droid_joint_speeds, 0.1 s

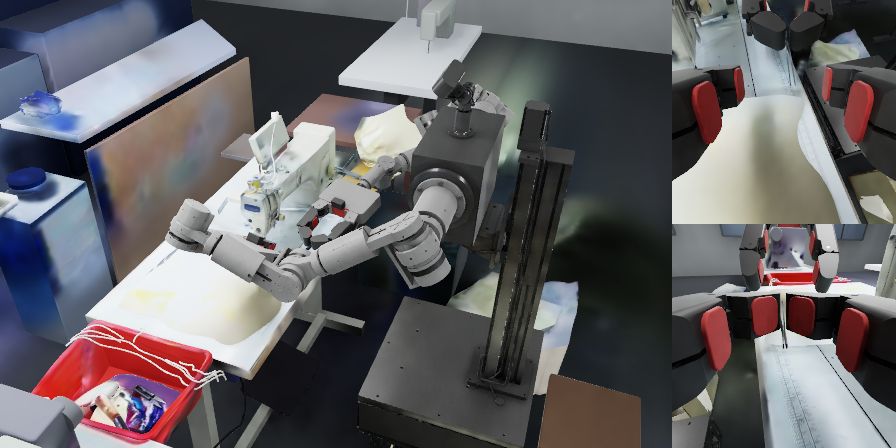R joints -59 59 27 -96 114 22 -76, 406 111 227, 25 95 -19, 97 -25 0, 2. L joints -146 -79 94 -60 -71 119 77, 435 201 241, -22 -78 -59, -96 29 -3, 106. Camera -253 1516 1363, 31 -77 -56, -93 -37 0

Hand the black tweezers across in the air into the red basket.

[0.00, 0.00, 0.00, 0.00, 0.00, 0.00, 0.00, 1.00, 0.03, -0.04, -0.01, -0.01, -0.01, -0.03, 0.00, 0.00]
